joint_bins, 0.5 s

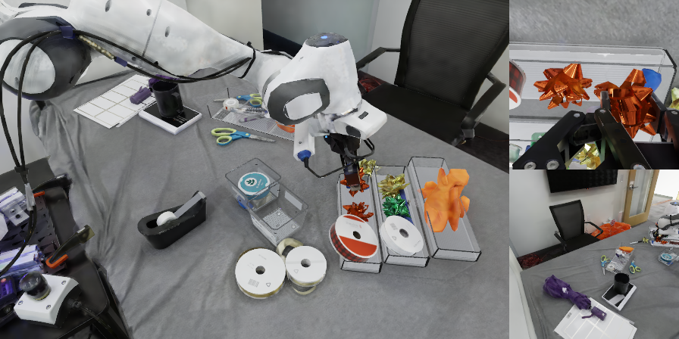R joints -21 69 -8 -53 3 138 17, 757 -380 59, 19 -19 -96, 69 72 -1, 40. Camera 269 -721 619, 40 62 -67, 81 -58 -6

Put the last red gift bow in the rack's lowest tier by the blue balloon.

127 138 128 137 128 129 128 116
